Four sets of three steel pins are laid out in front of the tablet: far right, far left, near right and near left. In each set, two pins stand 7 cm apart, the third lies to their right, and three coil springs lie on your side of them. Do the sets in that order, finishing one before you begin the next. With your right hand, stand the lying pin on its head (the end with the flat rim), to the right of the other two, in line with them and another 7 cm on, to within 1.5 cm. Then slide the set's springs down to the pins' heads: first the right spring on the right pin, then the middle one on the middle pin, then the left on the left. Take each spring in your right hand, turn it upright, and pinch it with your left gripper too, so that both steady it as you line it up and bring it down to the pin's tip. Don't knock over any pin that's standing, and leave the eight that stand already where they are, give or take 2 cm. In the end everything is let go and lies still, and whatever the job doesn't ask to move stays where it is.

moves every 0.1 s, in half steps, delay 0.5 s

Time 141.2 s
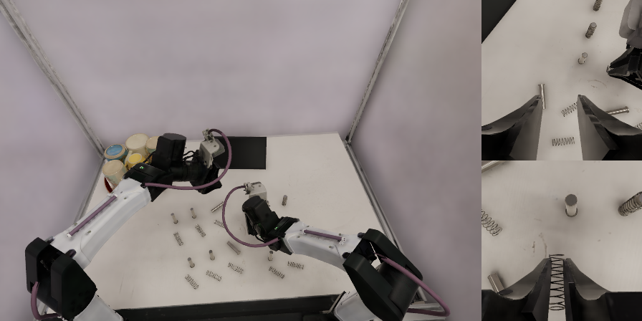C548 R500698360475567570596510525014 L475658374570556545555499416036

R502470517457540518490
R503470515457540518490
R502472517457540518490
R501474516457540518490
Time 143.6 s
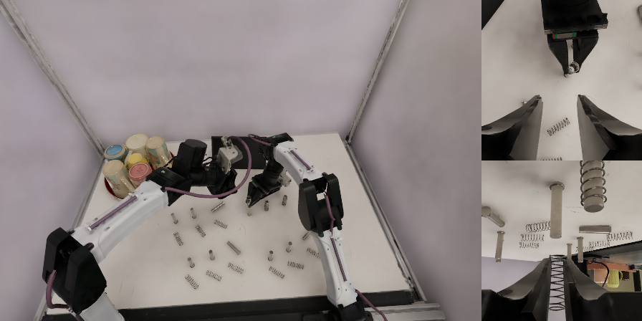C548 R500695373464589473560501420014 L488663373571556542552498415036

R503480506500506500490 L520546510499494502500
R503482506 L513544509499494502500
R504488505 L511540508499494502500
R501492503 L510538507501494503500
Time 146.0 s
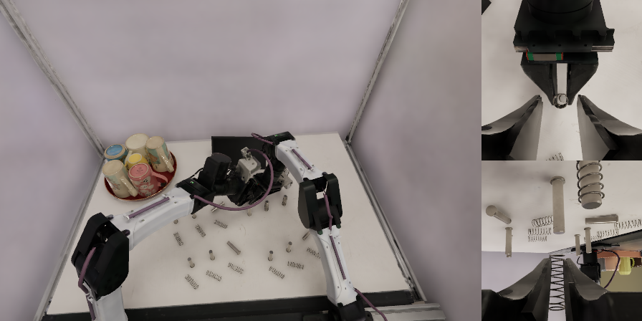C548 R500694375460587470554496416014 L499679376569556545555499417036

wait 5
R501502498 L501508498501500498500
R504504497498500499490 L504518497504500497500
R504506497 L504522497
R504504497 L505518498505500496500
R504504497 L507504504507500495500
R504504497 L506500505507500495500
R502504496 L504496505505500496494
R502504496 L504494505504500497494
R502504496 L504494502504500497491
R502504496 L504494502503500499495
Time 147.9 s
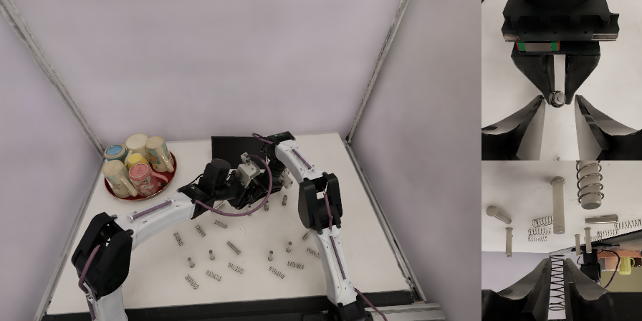C548 R501694375460587470554496416014 L499683375570555546555500416031

L499498502500498500494
hold
hold
hold
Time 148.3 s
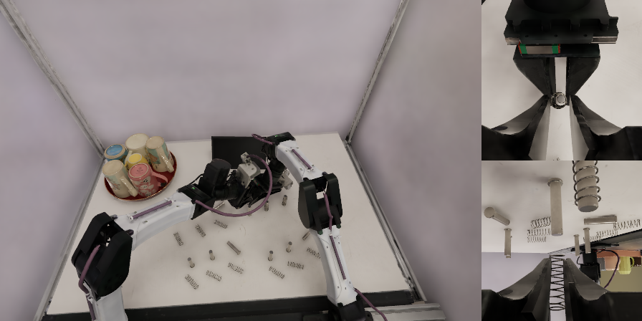C548 R501695374460587469554495416014 L500683375570555546555500416021

R499506502 L500504500501500498500
R499512502 L500510500
R499516502 L500516500
R501512503 L499510502
R500514504 L498512504
R499516506 L500514504
R501514507 L500512504
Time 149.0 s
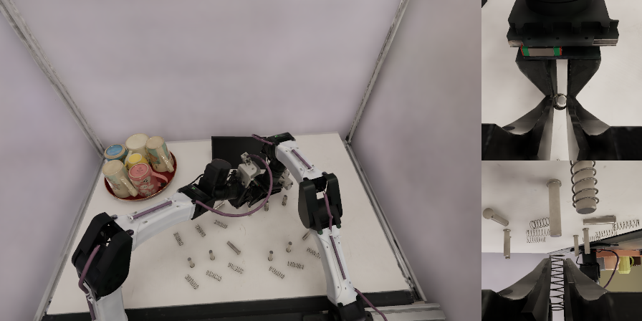C548 R501695374460586469554495416014 L500683375570554546555500417015

R501508507 L502508505
R501506507 L501506507
R501504507 L502506505
R503504508 L501504507
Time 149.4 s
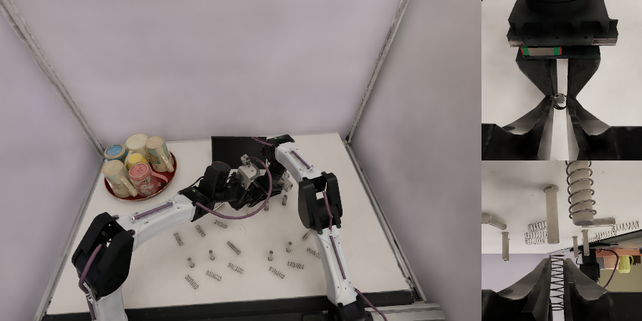C548 R501697373460586468554494416014 L500685375570554546555500417015

R503504508 L501504507
R501504507 L502504505
R502504505 L503504504
R503502504 L504502502
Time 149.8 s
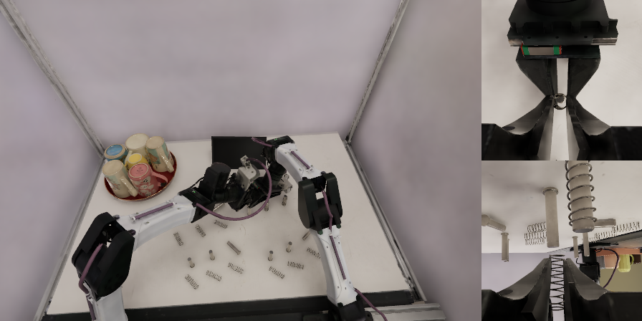C548 R501698373459585467554494416014 L500685375570554546555500417015

hold
hold
hold
L503496499
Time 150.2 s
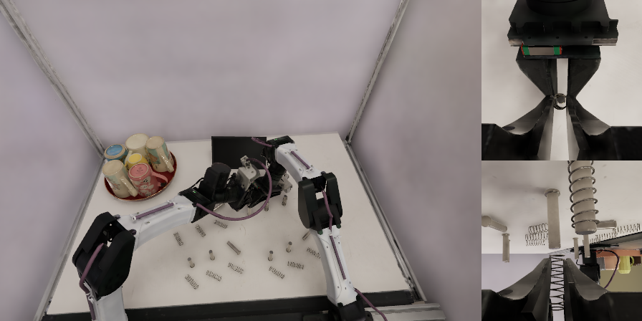C548 R501698373460586468554494416014 L500686375570554547556500417015

L503496499
hold
hold
hold
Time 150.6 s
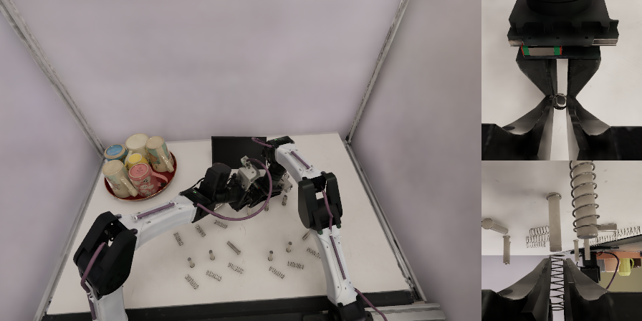C548 R501699374460586469554495416014 L500686375570554547555500417015

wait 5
R499500502 L502500501
R498502504 L501502503
R498504504 L501504503
R498506504 L501506503
R498508504 L501508503
R498510504 L501510503
R496512503 L499512502
R496514503 L500514500
R496514500 L496514498
R496512498 L496512500499498502500
R496510498 L494512499
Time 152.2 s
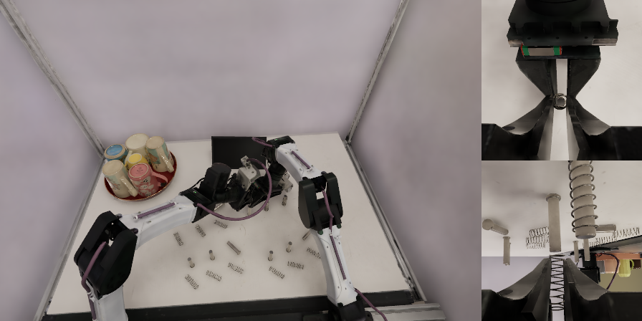C548 R501699374461587469554495416014 L500686375571553546555500416015

R496510498 L494512499
R496510498 L494512499
R496510498 L494512499
R496510498 L496512500
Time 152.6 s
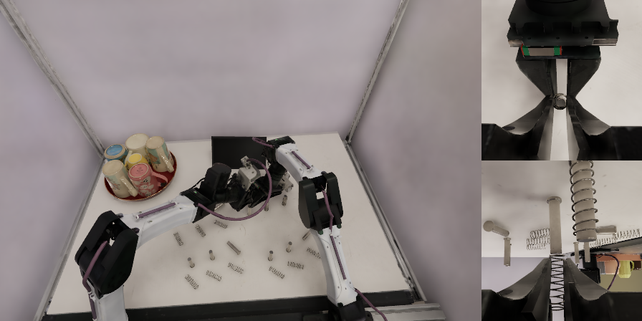C548 R502699374461587470554495416014 L500687376571553546555500416015

R496510498 L494512499
R496510498 L494512499
R496510498 L495510497
R497508496 L495510497
R499508497 L495510497
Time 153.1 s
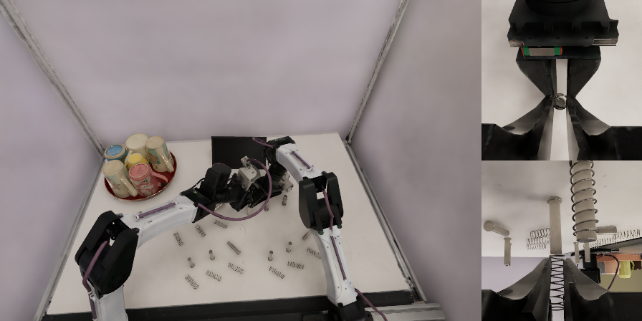C548 R502700374460587470554496416014 L501687376571553546555500416015

R499508497 L495510497
R499508497 L495510497
R499508497 L495510497
R499506497 L495510497
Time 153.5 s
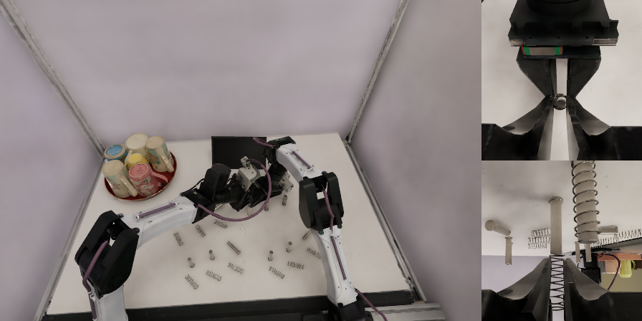C548 R502700375459586470554496416014 L501687376571552547555500416015

R501506498 L495510497
R501506498 L495508497
R501506498 L494508499
R501506498 L494508499
R501506498 L495508497
R501506498 L495508497
R501506498 L495508497
R501506498 L495508497
R501506498 L496508495
R501506498 L496508495
R501506498 L495508497
R502490501 L497490496495500504500
R502476501 L497474496492500507500
R502468501 L499464497492500507500
R504462505 L500456500495500504500
R507460504 L506454501
R510458507 L511454506503504495500
R511462508 L512456506505504494500
R510464507 L511458506505504494500
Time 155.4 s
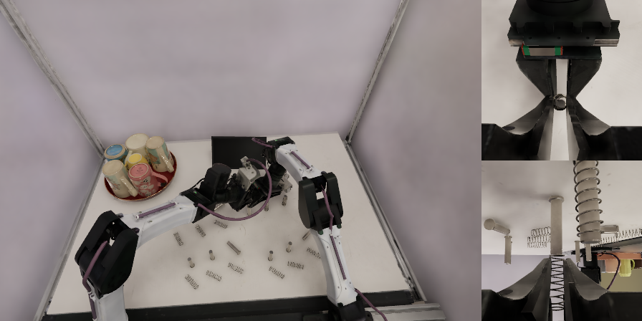C548 R501700374459586470554496416014 L500687376570554547555500417015

R510466507 L513460505505504494500
R510466507 L513460505505504494500
R510466507 L513460505505504494500
R510470507 L512462504505504494500
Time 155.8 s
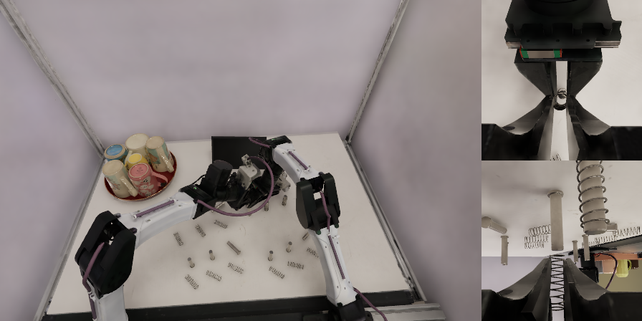C548 R499699373461587468556495417014 L498687375567559545557499418015

R509478505 L510470503505504494500
R506484501 L508476502505502496500
R504488502 L506482501
R503490504 L504484502
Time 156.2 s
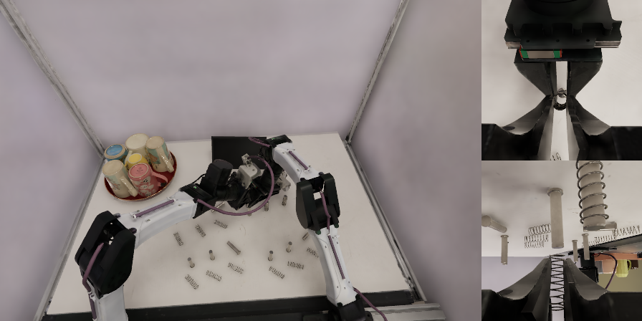C548 R500698374462587469556495417014 L499686375567559545557499418015

R501492503 L501486503
R501494503 L501486503
R501494503 L501488503
R501494503 L501488503
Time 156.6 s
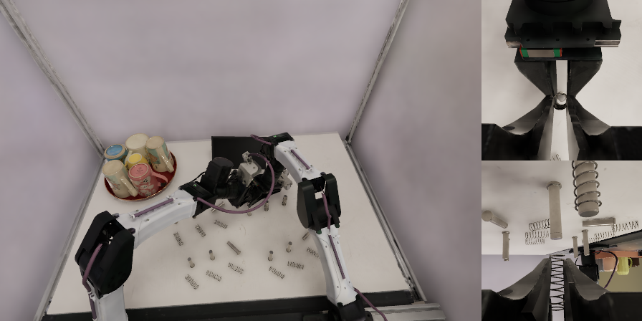C548 R501696374461587468555494417014 L499684375568558545556498417015

R501494503 L501488503
R501494503 L501488503
R501496503 L501490503
L501494503
hold
R499504502
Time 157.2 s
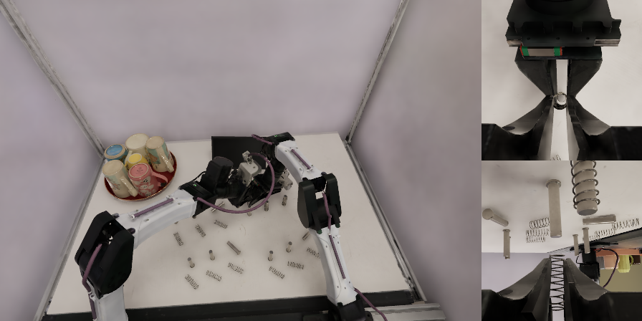C548 R501695374460586468554494416014 L500683376568558545556499417015

R499504502
R500504500
hold
hold
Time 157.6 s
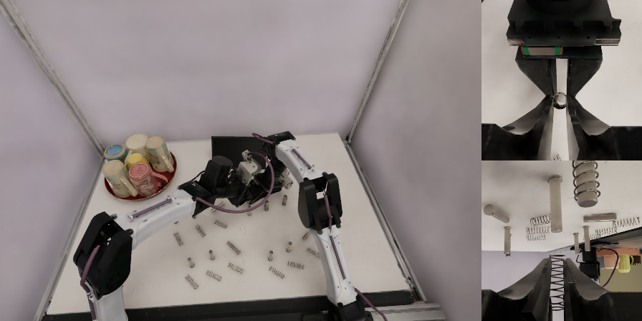C548 R501694374460586469554495416014 L500682376568557545556499417015

hold
R498510499 L501506503501500498500
R500516500 L501512503
R500520500 L501516503502500496500
R500524500 L501522503
R500530500 L502526501505500496500
R500526500 L504524502505502496500
R500524500 L504520502505502496500
R500520500 L503518504505500496500
R500518500 L504516502
R500516500 L504514502
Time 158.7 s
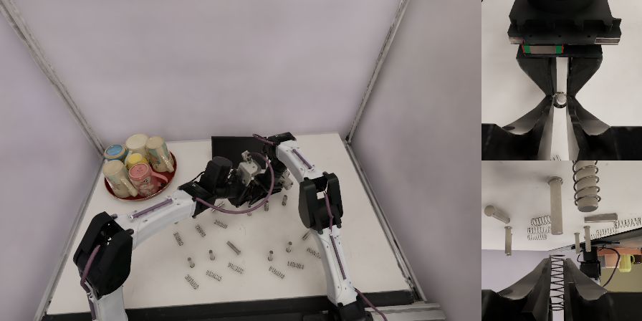C548 R501695374459586469554496416014 L500682376569557545556499417015

R500514500 L504512502
R499514497 L504512502
R499512497 L503510499
R497510496 L500508500
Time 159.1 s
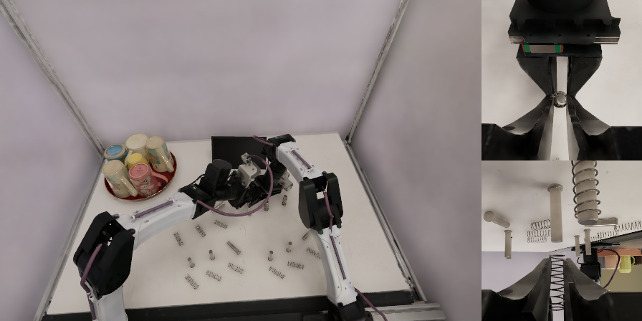C548 R501697374459586469554496416014 L500684375569556546556499417015

R497506496 L500506500
R497506496 L500504500
R498506495 L501504498
R498506495 L501504498
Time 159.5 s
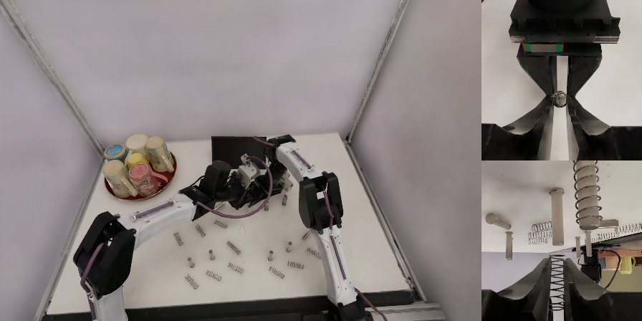C548 R501698375458586470554496416014 L500685376570554547556500417015

R497506496 L501504498
R497504496
R499502497
R499502497
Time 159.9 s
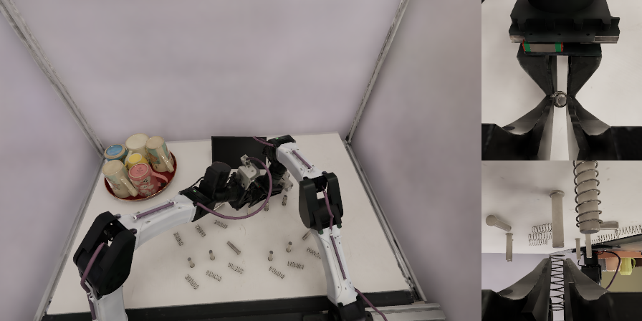C548 R501698375459586470554496416014 L500685376570554547556500417015

hold
R499502497
L499500497
R499506497 L499502497
R501508498 L499506497
R501510498497500501490 L501508498
R501512498496500500490 L500508500499500502500
R501512498 L502508501
R501514498 L502512501
R501514498 L501512503
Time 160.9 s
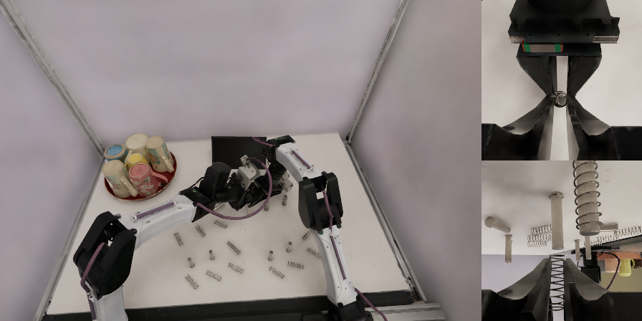C548 R501699374460586470554496416014 L500686376570554547556500417015

R501514498 L499512502
R501514498 L501510503
R501512498 L501510503
R499512497 L499510502
R502512496 L501510503
R501512498 L499510502
R501508498 L501508503
R500504500
hold
L499496502
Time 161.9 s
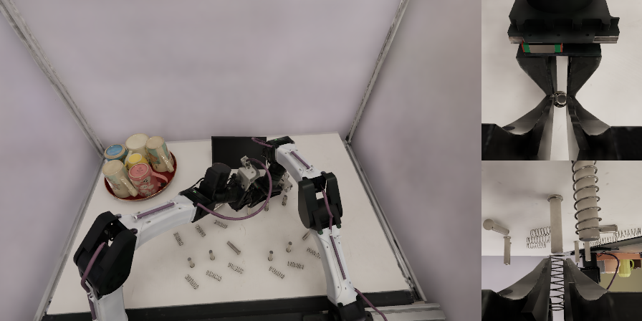C548 R501699374460586469554495416014 L499687375570555547556500417015

R500496500 L499494502
L499494502
R500496500 L501494503
R500496500 L501494503
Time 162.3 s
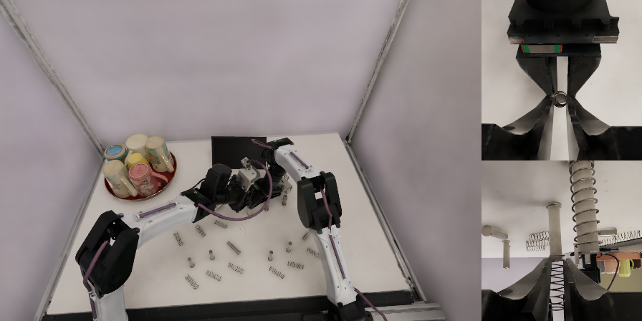C548 R501701374460586468554494416014 L499689375569556546556499417015

R500496500 L501494503
R500496500 L501494503
L499494502
L499494502
L499494502
L499496502
L499496502
L499496502
L500496500
L500496500
R496496500499502502490 L497510494496500503500
R491494500497502505490 L493524487491502504500
R491496500497502505490 L493526487491502504500
R491498500 L492528489490502506500
R491498500 L493530487490502506500
R491500500 L494532486490502506500
R491498500495502504533 L494534486490502506500
R491498500495502504533 L494536486490502506500
R494494499495502504530 L494542486489502508500
R493488501 L492548485486502509500
R496476500 L492558485486502511500
R500466500 L490566484483502511500
R507460499 L495568488486502511500
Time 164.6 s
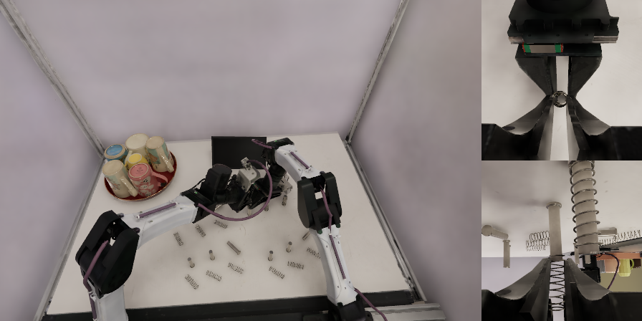C548 R501702374460586468554494416030 L500689375569555546556500417015

R513456500 L496570491486502509500
R521456499 L498568490489502508500
R525458500 L497568489489502508500
R517466498 L494568486486502509500
